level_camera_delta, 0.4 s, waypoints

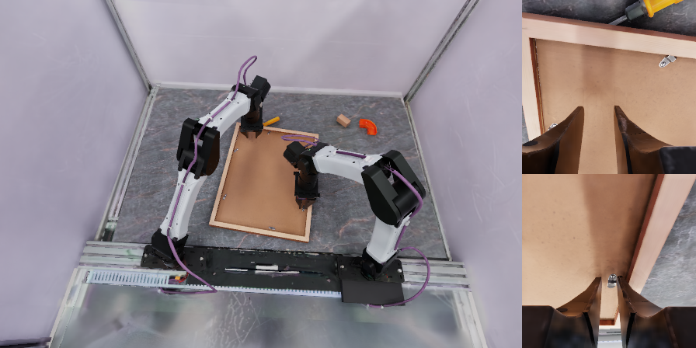R 155 884 364, 3 100 -1, 99 -3 -9, 15. L -26 855 642, 2 95 31, 100 -1 -3, 27. Camera 910, 1 88 48, 100 -1 0

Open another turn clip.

R494501501501501503499 L518494518505501501499
